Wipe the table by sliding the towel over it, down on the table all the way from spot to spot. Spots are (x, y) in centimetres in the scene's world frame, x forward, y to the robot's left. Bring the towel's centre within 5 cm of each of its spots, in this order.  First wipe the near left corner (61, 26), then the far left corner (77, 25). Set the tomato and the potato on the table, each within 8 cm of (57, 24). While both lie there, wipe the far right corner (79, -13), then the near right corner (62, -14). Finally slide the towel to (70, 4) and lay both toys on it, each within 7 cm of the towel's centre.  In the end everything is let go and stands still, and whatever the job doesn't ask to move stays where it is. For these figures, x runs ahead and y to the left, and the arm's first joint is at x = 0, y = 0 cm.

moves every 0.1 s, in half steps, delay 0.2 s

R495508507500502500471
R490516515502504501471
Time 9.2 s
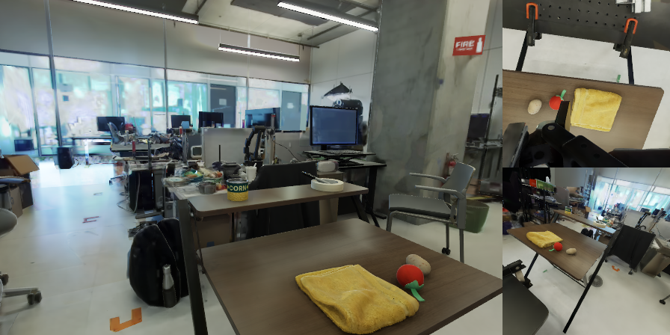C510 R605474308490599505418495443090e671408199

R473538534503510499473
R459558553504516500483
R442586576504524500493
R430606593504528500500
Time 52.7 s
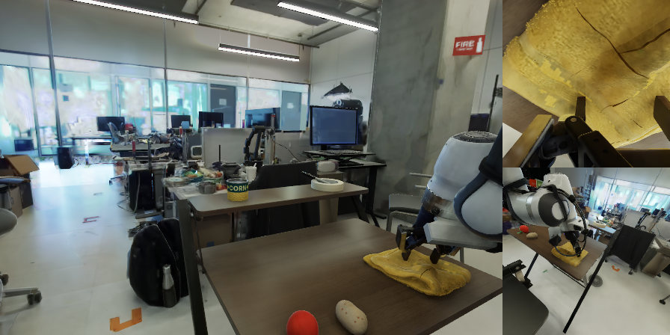C510 R605586402504594534402498518064e614441312

R336522490494496500500e417540471
R344522497e422548473
R360520500
R374520501498494499500
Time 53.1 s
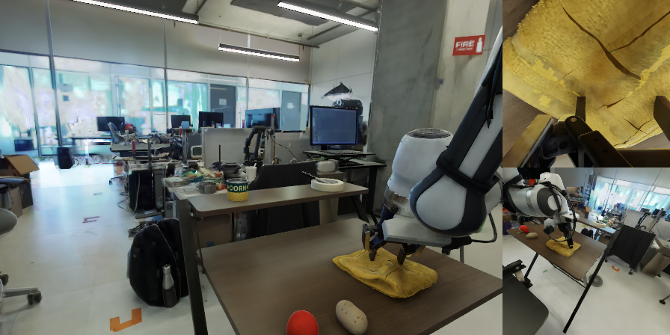C510 R583586402504595531402498519064e604444308

R405520501
R427520499
R453520494
R468518489
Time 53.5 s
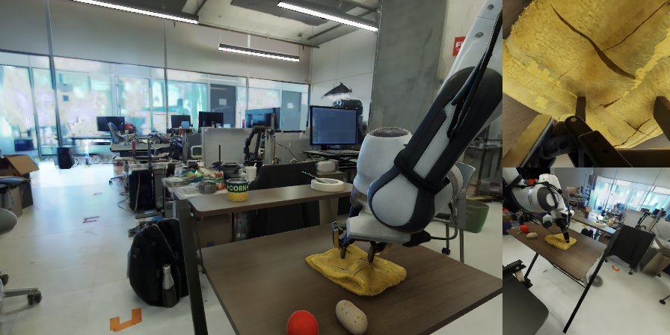C510 R568586404504595531402498517064e597449305

R476518484
R481518482
R482518480
R482518480
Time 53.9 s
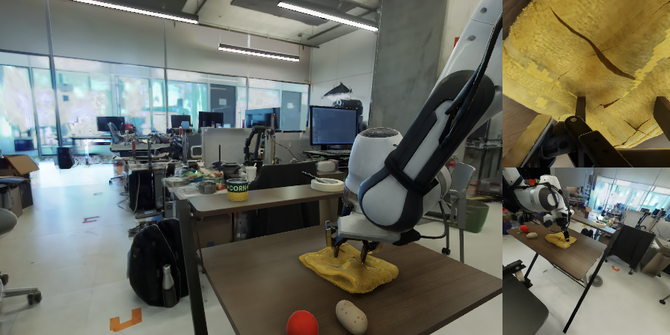C510 R566586405504595532402498517064e596450305

R482518480
R482518480
R485518479
R485518479
R485504479
R485490479
R484456476496494499500
R485424472494492498500
R477400445488482497513
R471382417482472497513
R459392365473462498511
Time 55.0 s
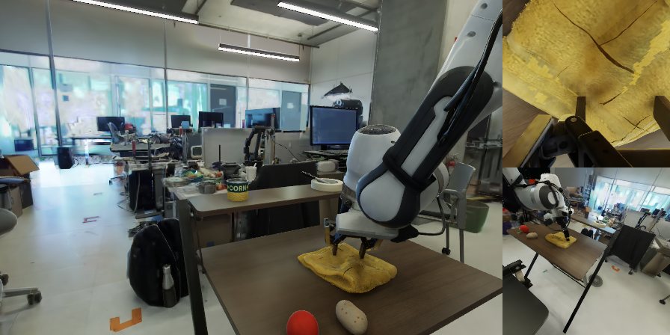C510 R564582406504595531401499517066e597447304

R452406325468454498500
R448432298467450497500
R450450288467448497500
R457466297468448498500
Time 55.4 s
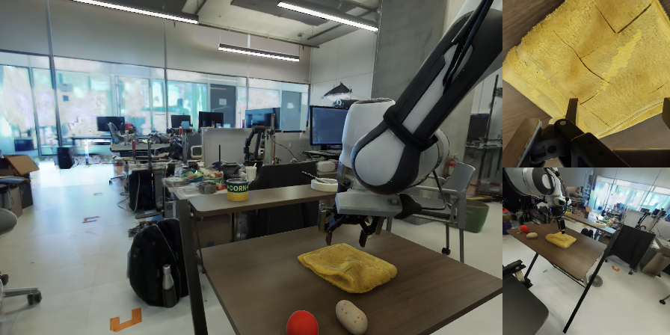C510 R557572391501598519400500503077e599436300

R464474311473450498500
R474482339477456499500
R481490361481460499500
R489498392487470499500
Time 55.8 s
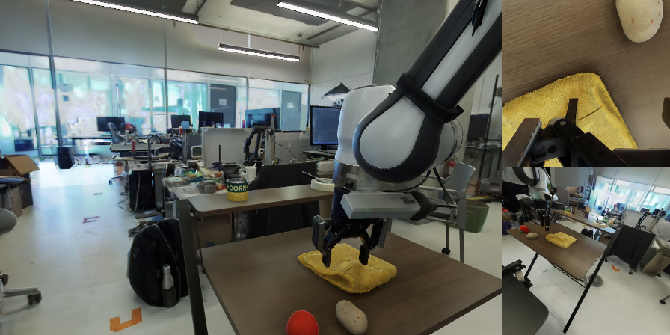C510 R548572366499600505401500484077e600428296

R495506416494478500500
R500502442497482501500
R501500460500484500500
R498494473501486503500
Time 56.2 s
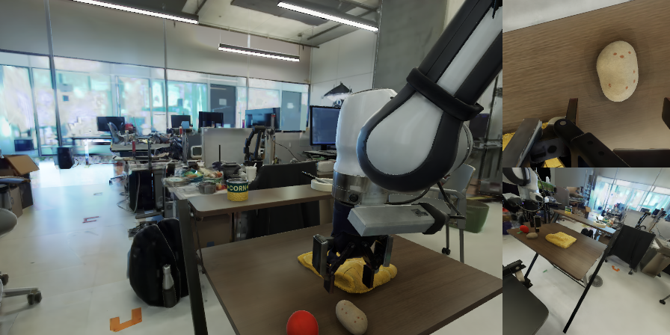C510 R547576354500600498403500477077e600427295

R496490479503486503500
R495488481503486503500
R494486483505486504500
R494486483505486504500
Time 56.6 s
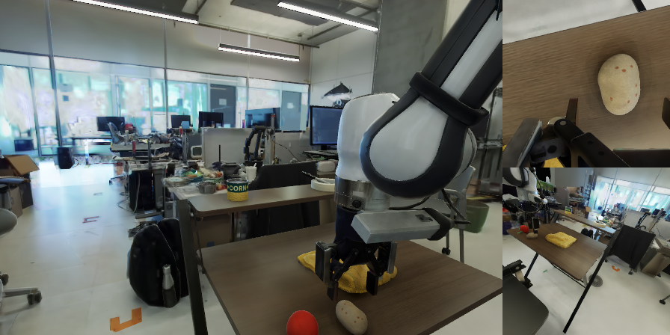C510 R547577353501600497403500476077e600427295

R494484483505486504500
R497484481503490503500
R500484485502494501500
R504482491
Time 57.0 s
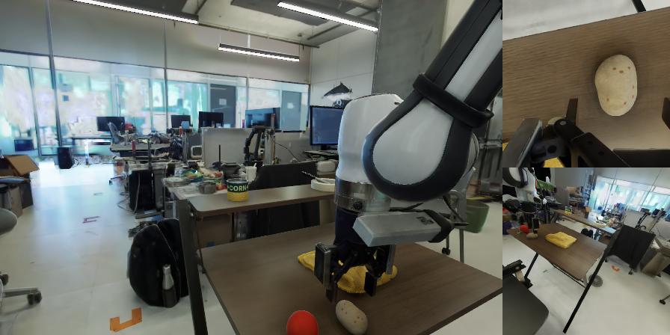C510 R546578352499600499404499472077e600427295

R505484498
R504490500
R502496501
hold
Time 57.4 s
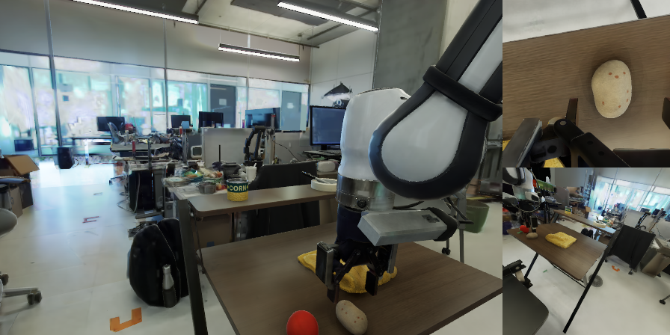C510 R546575351499600499404499471077e601425294

R501506503
R501506503
R501506503
R499506502
R499506502
R499506502
R499506502
R499506502
R499504502
R499502504
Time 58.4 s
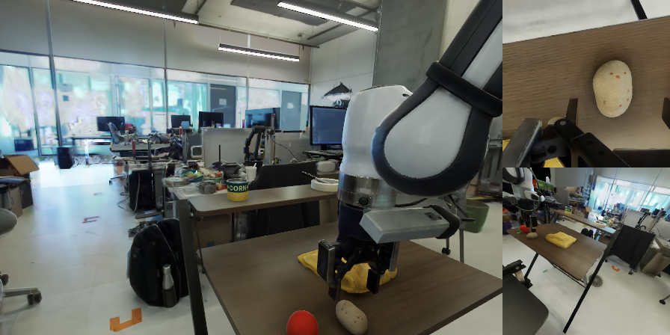C510 R547575350499600499404499471077e601425294

R497502503
R496500505
R497500503
R497500503
hold
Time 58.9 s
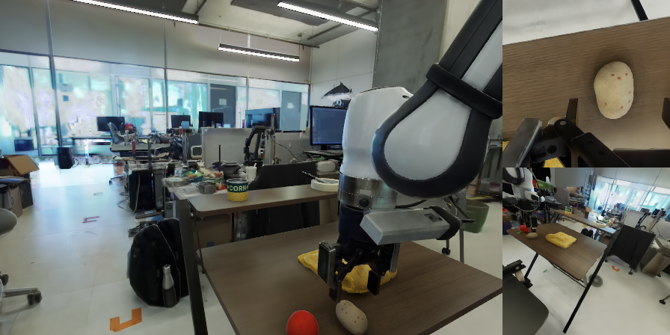C510 R547575351499600499404499471077e601425294

hold
hold
hold
hold
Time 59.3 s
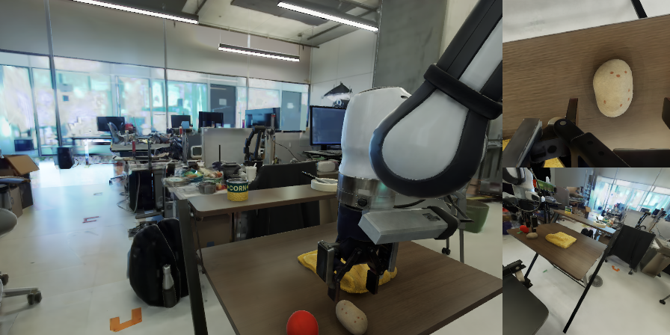C510 R547575351499600499404499471077e601426294

hold
R498516499
R498532499
R497548501
R497560503
R493554506
R490544509
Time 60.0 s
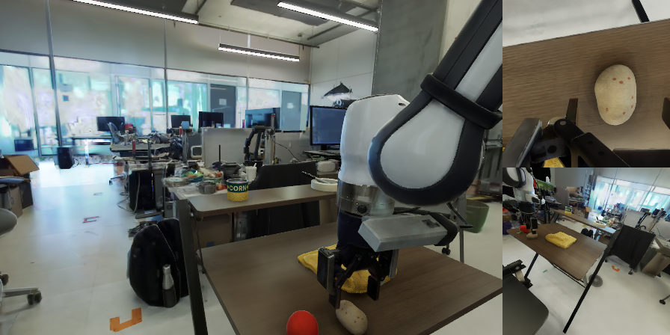C510 R547580350501600498404500471077e600428296

R490526509
R490512509
R490504509506498502460
R493500508506498502460
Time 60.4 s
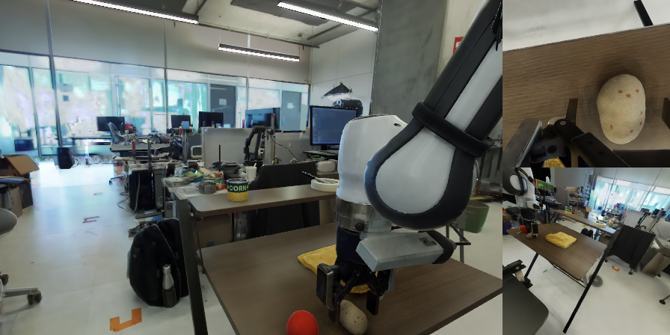C510 R547585350501600497404500471077e598432297

R493500506506498502460
R494500504504500501460
R497502501502500501460
R500502500500500500460
